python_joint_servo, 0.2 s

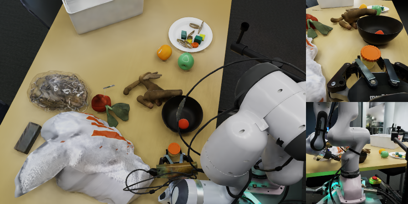R joints 14 8 30 -157 -62 106 -15, 307 40 30, 31 -83 -47, -93 -36 1, 45. Camera 297 360 1074, 13 -44 -89, -96 -26 -1
arm.servo_j([0.241, 0.136, 0.531, -2.733, -1.086, 1.844, -0.266])
arm.gripper.move(0.045)

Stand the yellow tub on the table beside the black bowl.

arm.servo_j([0.241, 0.145, 0.536, -2.728, -1.087, 1.839, -0.260])
arm.gripper.move(0.046)
